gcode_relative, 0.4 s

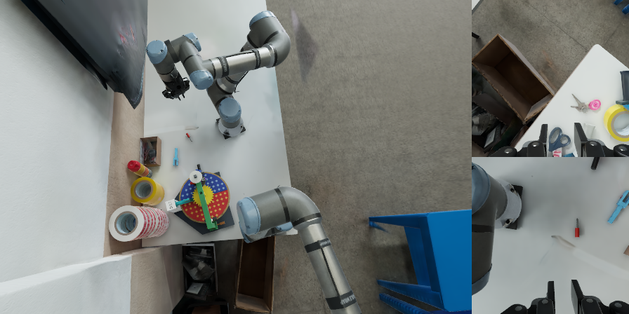R 208 -408 344, -5 9 -100, 98 18 -3, 20. L 159 729 398, -9 3 -100, -33 94 6, 29. Camera 219 244 1429, -11 -24 -96, -91 42 0

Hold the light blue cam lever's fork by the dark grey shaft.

T1 G91 G1 X-7.4 Y-21.5 Z7.4 A-0.6 B-0.7 C-3.5 S20.3
T2 G91 G1 X17.5 Y-11.4 Z-2.0 A0.0 B0.1 C-4.3 S29.1
